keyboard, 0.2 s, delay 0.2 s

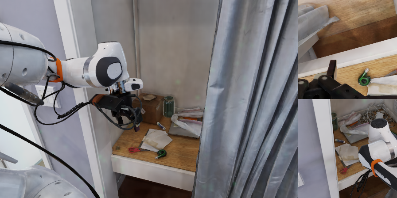R -90 410 581, 14 99 -3, -79 13 59, 88. Camera 767, -1 43 90, 100 2 0

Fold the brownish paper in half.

> d8 f13 w22 q8 j1 x12
